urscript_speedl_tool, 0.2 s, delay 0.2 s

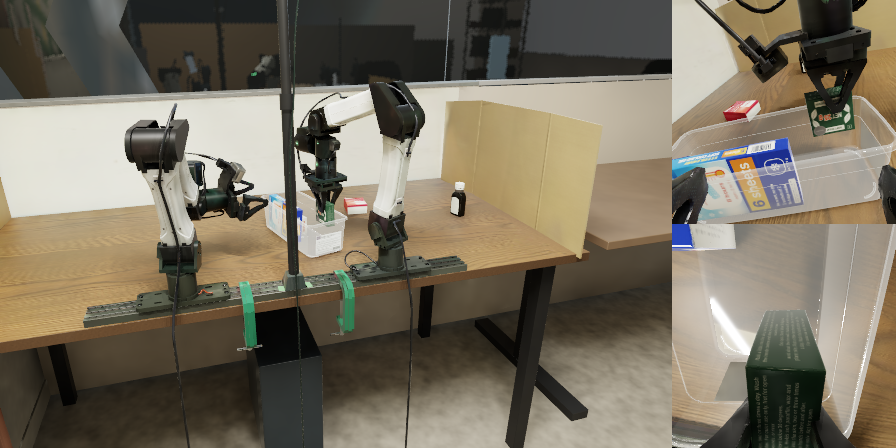R -29 452 1283, -1 100 1, 85 0 53, 22. L -211 399 1233, 85 6 53, 51 22 -83, 85. Camera 577, 0 36 93, 100 0 0

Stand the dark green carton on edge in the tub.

speedl(in_tool([0.004, -0.001, 0.097, 0.01, 0.03, 0.00]), a=5) # right
rq_move(224) # right
speedl(in_tool([0.000, 0.000, 0.000, 0.00, 0.00, 0.00]), a=5) # left
rq_move(25) # left
